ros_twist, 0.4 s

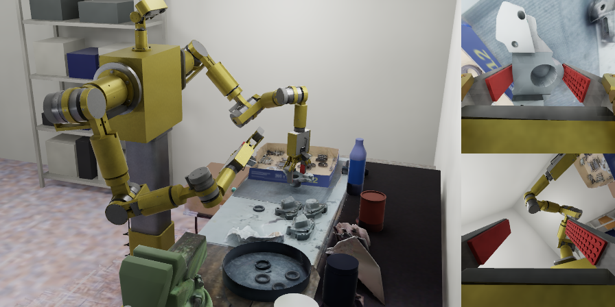R 434 -46 317, 5 97 25, -66 22 -71, 82. L 517 261 53, -2 0 -100, -42 -91 1, 69. Camera 947 -1674 879, -32 88 -34, 94 34 0

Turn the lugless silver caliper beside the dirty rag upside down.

right_twist: {linear: {x: 0.000, y: 0.000, z: 0.000}, angular: {x: 0.00, y: 0.00, z: 0.00}}
right_gripper: {position: 0.083}
left_twist: {linear: {x: 0.002, y: -0.004, z: -0.028}, angular: {x: 0.06, y: 0.02, z: 0.02}}
left_gripper: {position: 0.029}
